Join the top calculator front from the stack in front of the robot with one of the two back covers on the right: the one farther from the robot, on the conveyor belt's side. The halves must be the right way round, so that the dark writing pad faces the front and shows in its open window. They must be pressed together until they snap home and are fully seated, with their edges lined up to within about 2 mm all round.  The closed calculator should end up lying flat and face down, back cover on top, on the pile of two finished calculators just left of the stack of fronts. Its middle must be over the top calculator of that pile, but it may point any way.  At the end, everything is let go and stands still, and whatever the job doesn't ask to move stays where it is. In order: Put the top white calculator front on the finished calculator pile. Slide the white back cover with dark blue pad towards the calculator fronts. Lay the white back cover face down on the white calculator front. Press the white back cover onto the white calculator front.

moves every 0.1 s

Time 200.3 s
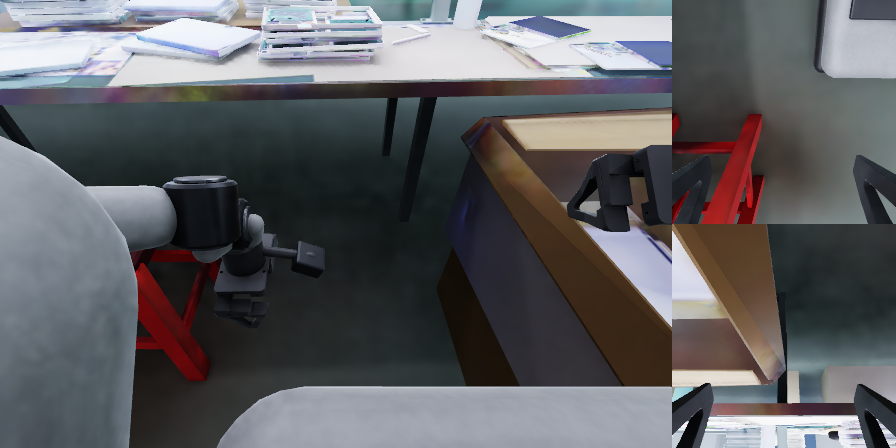C546 R575563316499583556400499499089e618559232 L469617320500600498502498400089e414529268

R509493503498504501500 L501485501500502500500
R517486505496509503500 L503470501500504500500
R521483507495512504500 L504461504502505500500
R512492503497506503500 L503475503502503499500
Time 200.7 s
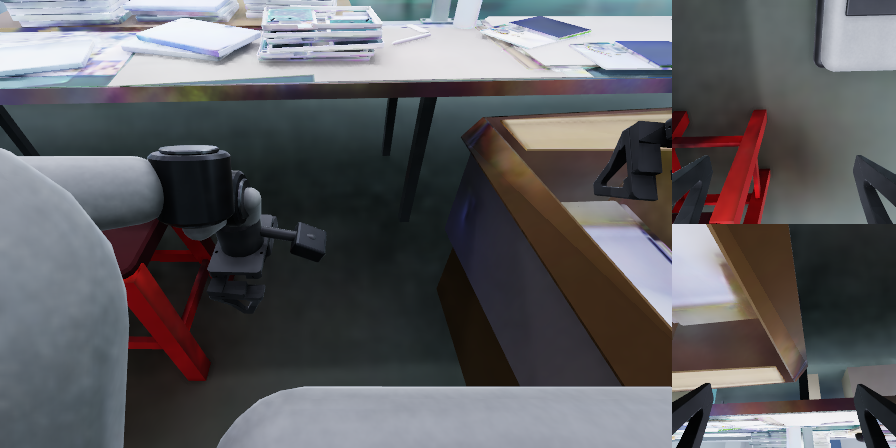C546 R581558318503584554401497510089e619556233 L469607322499600499498499400089e415522265

R510494502496505503500 L503477500500503499500e505472496
R516490504494509504500 L504471498499504499500e507462497
R522481507497512505500 L503456507503504500500
R516482503496508502500 L504467508504503500500
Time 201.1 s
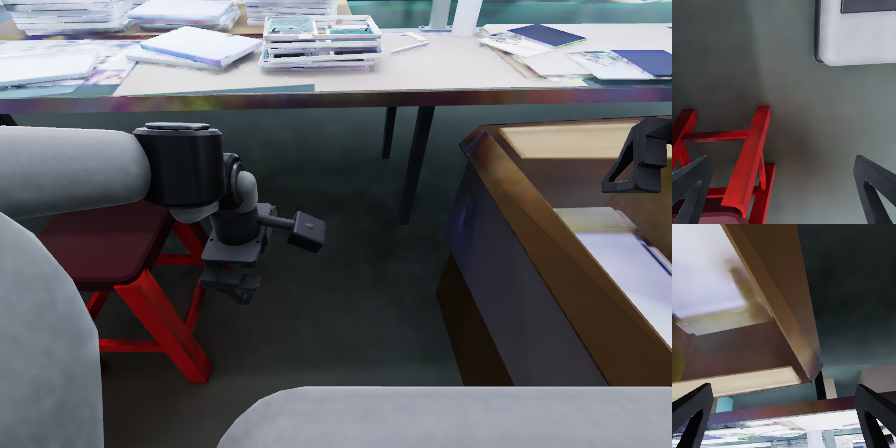C546 R586560320504587550402493519089e619556233 L469603321499600499495499400089e416517263

R507489500497503500500 L504486500
R511486502497506501500 L505481498499503499500e504473502
R518484504495510502500 L504469500500504499500e506463499
R522482506496511504500 L505456506502505500500
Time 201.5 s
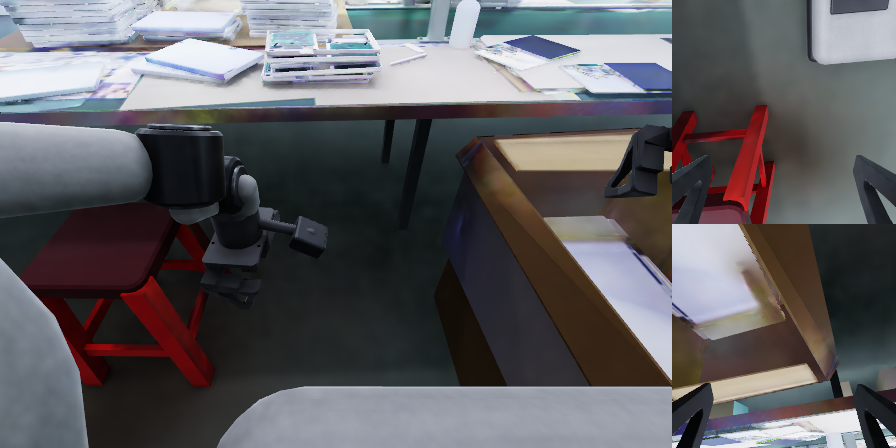C546 R591565322506589545405492529089e619558232 L470602321499600498492498400089e417515264

R516483503496507502500 L505468506502504500500
R508489500497504500500 L503487501
R511486501496506501500 L504481499500502499500
R518484504495510503500 L506470499501504499500e504466498
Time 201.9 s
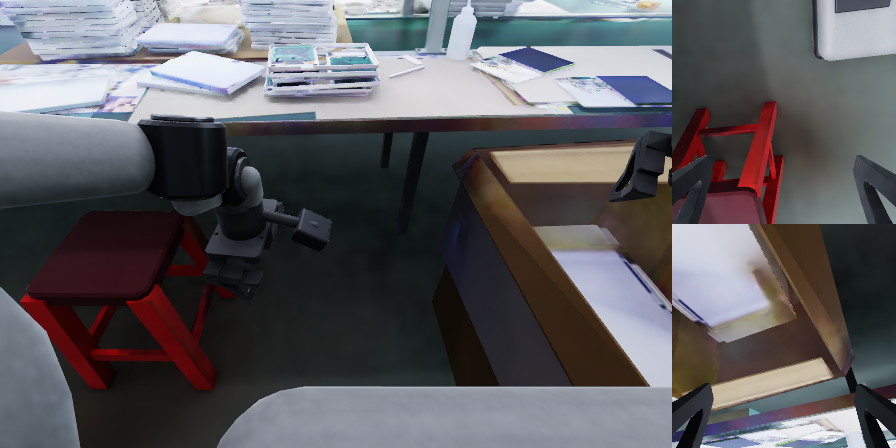C546 R595569323507591541408491537089e619558232 L471601322499600499489499401089e418514264

R523480506497512504500 L506460500501505500500e506458497
R516482502496508501500 L505469504502503500500
R506489499496503500500 L504484503
R511487501496505502500 L505481499499504499500
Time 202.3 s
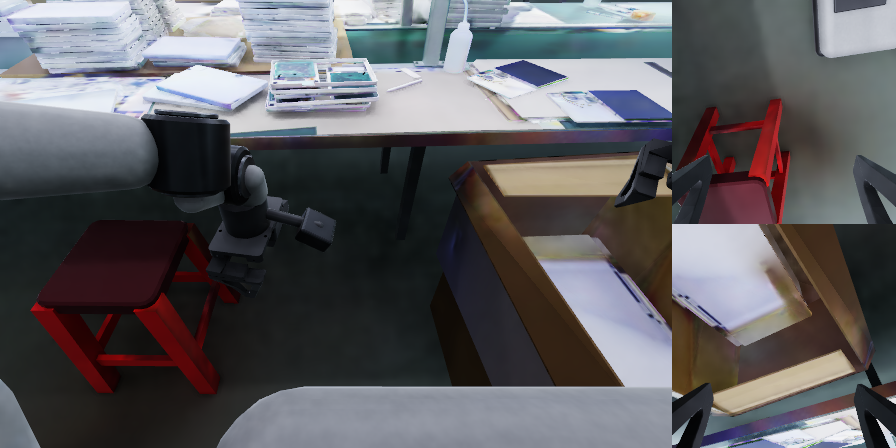C546 R601574324509593536412491546089e619559232 L472601323499600500485500401089e419512264

R518483504496509503500 L507469498499508500500
R523480507498512504500 L508460500500509500500
R514483503497508502500 L506472500501506500500
R505491501497503501500 L503488499e505477502
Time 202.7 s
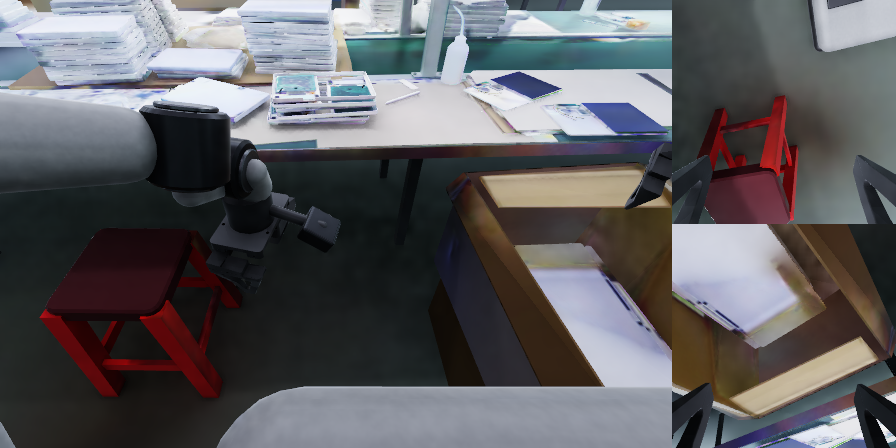C546 R607577326509595531418489556089e619559233 L473600323499600500477500403089e420511264

R510488503496505501500 L506481498500505499460e506472500
R518484505495509502500 L509467500501509499460
R523479505494512503500 L512456503502511499460
R514482503496507502500 L507471501500507500477
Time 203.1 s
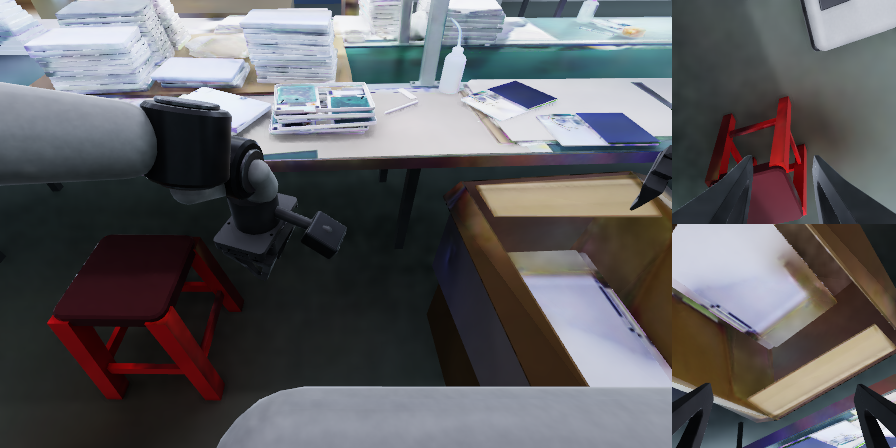C546 R612581328509596526425490565089e620559235 L476598322499600500468500405034e421508263

R514483503495507502500 L508472499500507500493
R519481504495510503500 L511466498500509499500
R523478506495512503500 L512460497500511500500
R514484503496507502500 L508472498500507500500
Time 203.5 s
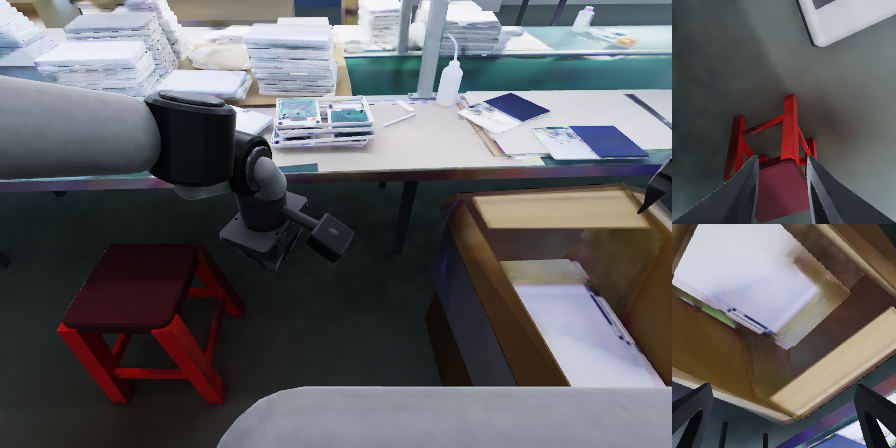C546 R619585330508598519433491574089e620558237 L478596322499600500458499409030e422508264

R513484503496507502500 L509471499500507499500e506467501
R518482504495510502500 L511467497500510499500e506464500
R523479506495512503500 L512458500501511500500
R514483504497506502500 L509471500501507500500
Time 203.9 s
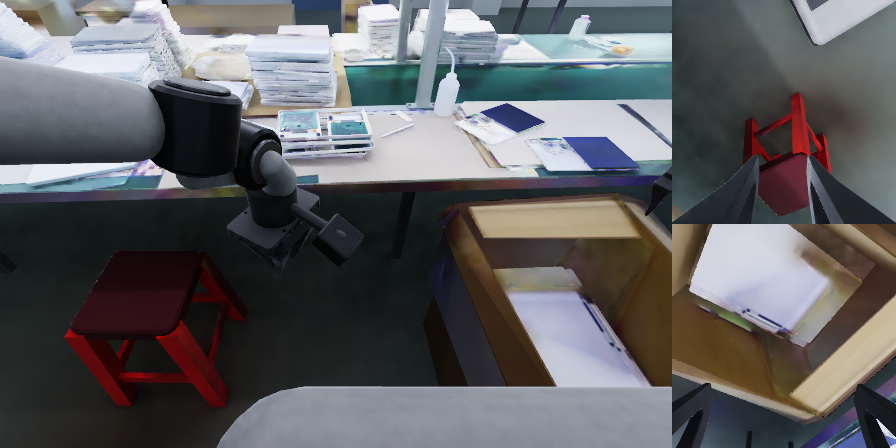C546 R625589332507599513442493581089e621557240 L481594321499600499449499414030e424505264

R513484503496506502500 L509472499501507500500
R517483504495509503500 L511468497500509499500
R520481505494511503500 L512463497500510499500
R512483503496507502500 L509471499500507500500e505472501
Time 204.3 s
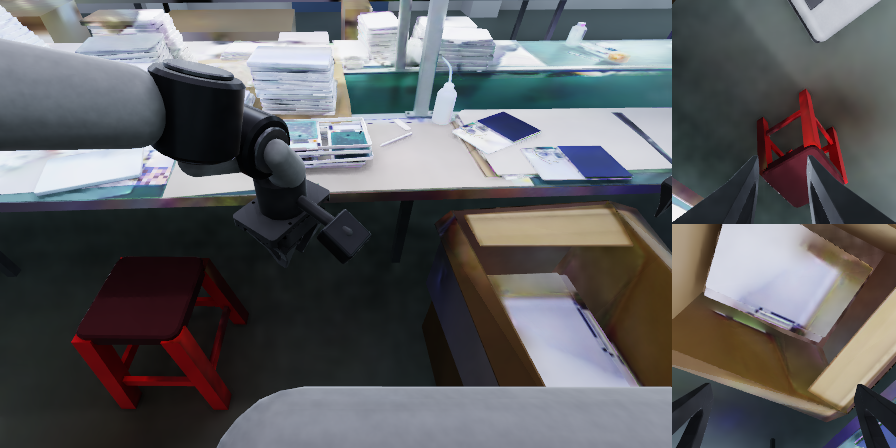C546 R632592334505600507453496588089e621556244 L485591322499600501440500420030e424504264

R509485503497505502500 L508477498500506500500e505474503
R510486503497506503500 L507479498500506500500
R510488503498506503500 L506480498500506499500
R507488503499505502500 L506484498500505499500
